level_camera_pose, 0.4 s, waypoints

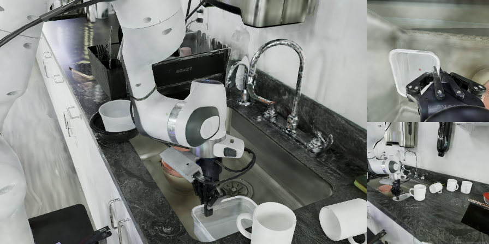R 61 668 702, 1 99 -17, -50 16 85, 8. Camera 727, 0 50 87, 100 0 0
R515667425501599483450516585008

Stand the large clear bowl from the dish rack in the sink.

R516670426502599483449516585000
